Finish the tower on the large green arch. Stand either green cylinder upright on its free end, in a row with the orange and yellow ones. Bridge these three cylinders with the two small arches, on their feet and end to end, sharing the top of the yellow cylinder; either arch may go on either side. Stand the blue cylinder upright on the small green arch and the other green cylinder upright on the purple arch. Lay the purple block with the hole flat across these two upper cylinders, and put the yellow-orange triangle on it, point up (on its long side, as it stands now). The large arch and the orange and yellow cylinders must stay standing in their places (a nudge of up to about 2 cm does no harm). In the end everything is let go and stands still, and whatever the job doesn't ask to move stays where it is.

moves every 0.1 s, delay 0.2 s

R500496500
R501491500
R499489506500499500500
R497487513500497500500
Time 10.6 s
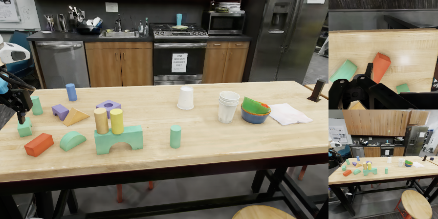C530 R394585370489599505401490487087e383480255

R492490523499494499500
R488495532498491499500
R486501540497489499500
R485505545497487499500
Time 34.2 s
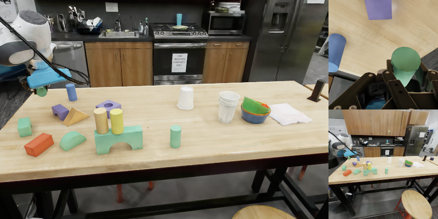C530 R376596449467586538425501434037e385491320

R536476479493526492490
R535477480493526493490
R534478480492526495490
R533479480491525496490
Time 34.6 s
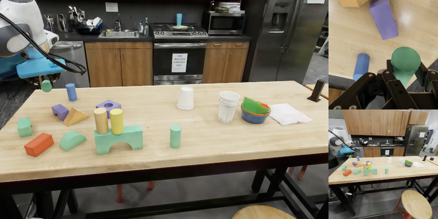C530 R388588443484591538410502456037e384486311

R533480480490525497490
R533481482489525498490
R533481484489525499490
R533480488489525499490
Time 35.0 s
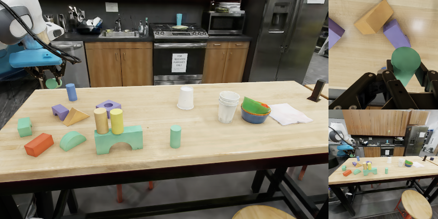C530 R399582435496595531402502481037e384483305

R533481490488524499490
R534482491488524500490
R535483492488524501490
R536484493488524501490
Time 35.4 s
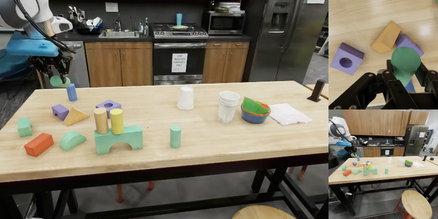C530 R408577428500598520400498506037e385483302

R538486494488524502490
R538488496488524502490
R537490497488524504490
R535491499488525505490
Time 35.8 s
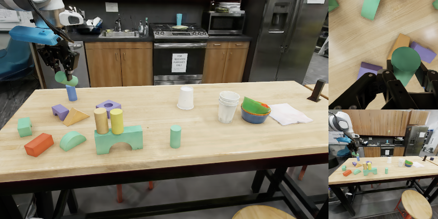C530 R418571421498600508405496530037e387483303

R535492500488525506490
R535492500488524507490
R535493501489524508490
R536493501489524508490
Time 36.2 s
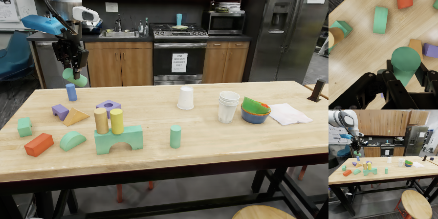C530 R427567415491600497415494553037e390485307

R537494500489524508490
R537494500489524509490
R538495499490523510490
R539495499490523510490
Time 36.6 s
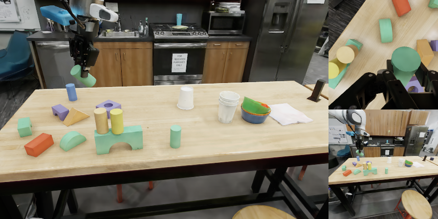C530 R436563410479597490431492572037e394488312

R540496498490523510490
R540497498490523510490
R541498497490523511490
R543499497490523512490
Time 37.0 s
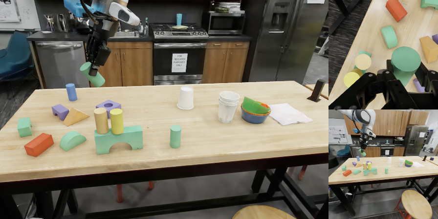C530 R445559406463592489451491587037e401493317

R545501495491523512490
R547503494491523512490
R549506493492523513490
R550509492492522513490
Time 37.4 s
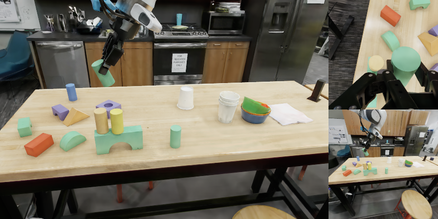C530 R455555401448585493474492596037e411499321

R550517492493521513490
R549525492494521513490
R539537497494520513490
R530546500495519513490
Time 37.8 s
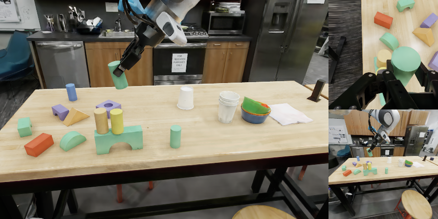C530 R468555396435576503497494600037e423506321

R518549504496516512490
R510550507497515511490
R506547509497514508490
R504543509498513507490
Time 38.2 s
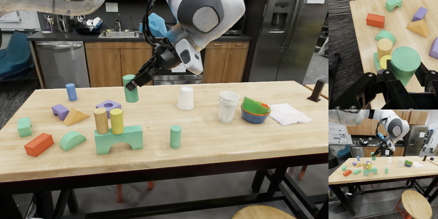C530 R476565394427567513514497599037e430512320

R503537507498510505490
R503533507498507503490
R503526507498505501490
R503525507498504500490
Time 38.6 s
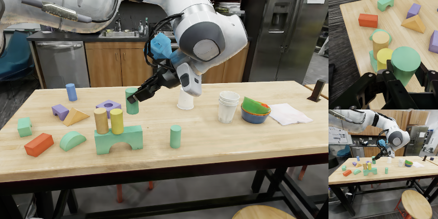C530 R476575395424562519523499597037e431513320

R504524507499503500490
R504523507499503500490
R504524506
R504525506
